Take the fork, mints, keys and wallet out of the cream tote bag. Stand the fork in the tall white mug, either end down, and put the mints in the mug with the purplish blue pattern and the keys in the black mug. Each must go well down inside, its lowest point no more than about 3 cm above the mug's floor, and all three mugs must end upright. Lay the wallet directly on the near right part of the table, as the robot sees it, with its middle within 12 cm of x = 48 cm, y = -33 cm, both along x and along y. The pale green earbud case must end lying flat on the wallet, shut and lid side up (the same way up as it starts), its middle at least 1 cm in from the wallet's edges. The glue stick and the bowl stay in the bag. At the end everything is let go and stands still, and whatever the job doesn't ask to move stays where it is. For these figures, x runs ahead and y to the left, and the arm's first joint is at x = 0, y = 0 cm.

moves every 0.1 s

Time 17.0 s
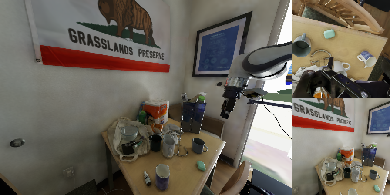C512 R607553366476596487445475420088e680474270

R485501503500507499460
R471502507499514499460
R470502506499514499460
R462503508499517498460
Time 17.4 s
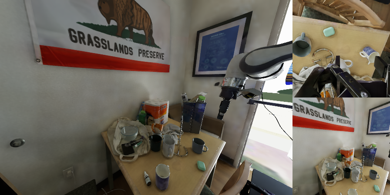C512 R601554367476597489437476426062e678473271

R458502510499520498460
R464500510499517499461
R460499511499517499470
R457499513498519499479
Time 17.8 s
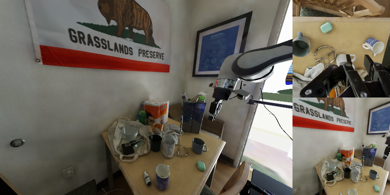C512 R591555368477597493425478438026e673471274

R461499512498517499488
R458500512498519499500
R455500513498522499500
R450500514498525499500
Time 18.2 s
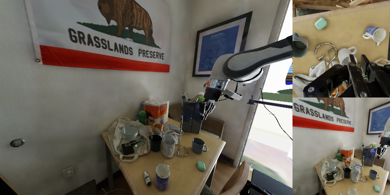C512 R580556371477597497414479453018e666470278

R447500514498526498500
R460500512498519499500
R460500513498519499500
R459500515498521499500
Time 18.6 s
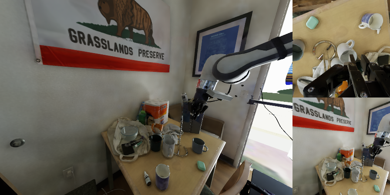C512 R568557373479598500406480472018e659468283

R468499513499517499500
R464499513499519498500
R463500515499521498500
R457500518500523497500
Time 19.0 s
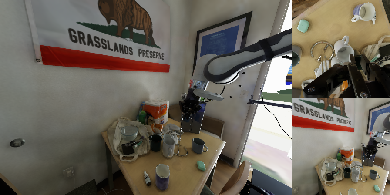C512 R557557374480598503402480491018e653468288

R452501519500523497500
R459502517500519497500
R460502518499519497500
R464501518499518497500
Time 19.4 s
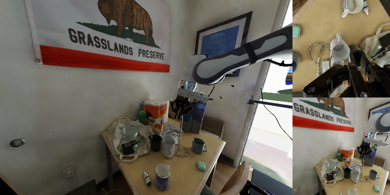C512 R545558377483598506402482510018e645469295

R466500517499517497500
R475499513500513498500
R479499510499511498500
R483498508499510498500
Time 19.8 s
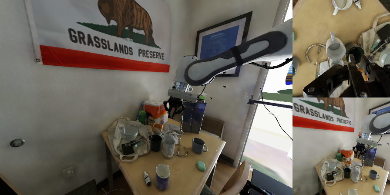C512 R537559380484598508404483522018e639470300

R484498507499509497500
R486498506499508497500
R487498505499507497500
R488498504500507497500
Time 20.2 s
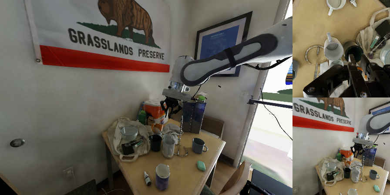C512 R533559381485599509406483529018e636471303

R489498504500506497500
R490498503499506497500
R492498503499505498500
R495497503499504498500
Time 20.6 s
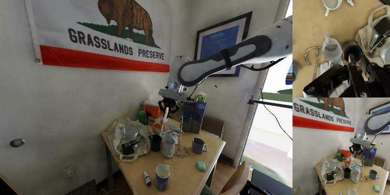C512 R530559382486599509407484534018e634472304

R498497502500502498500
R499497501
R500497500
R500497500
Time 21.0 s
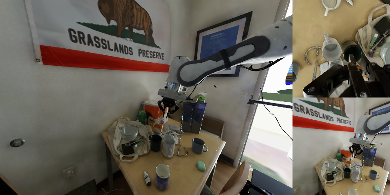C512 R530559382487599509407484534018e634472305

R500497500
hold
hold
hold
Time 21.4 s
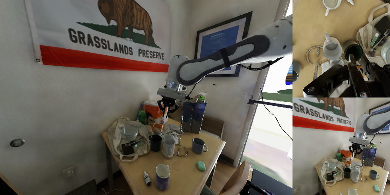C512 R530558382488599509407485535018e634472305

hold
hold
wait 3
R493511507499504502500
R486522515498507505500
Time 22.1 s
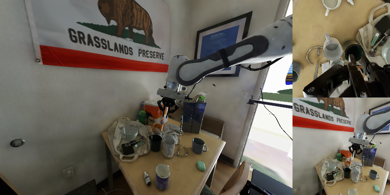C512 R530559382488599509408486537018e633473306

R480531521498509507500
R476537526498510509500
R474539528497511510500
R473538529497512510500
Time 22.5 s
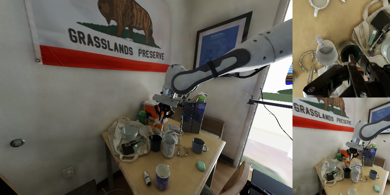C512 R524570388483598509413481545018e628476312

R479527522497509509500
R478526522498510509500
R477526523498511510500
R477526524498511510500
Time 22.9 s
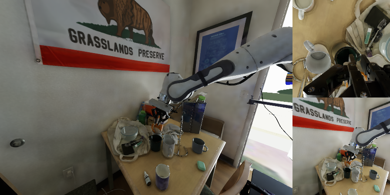C512 R518579394478597509419476553018e623480318

R476531526497512511500
R475534528497512511500
R475533528497512511500
R475534529497513511500
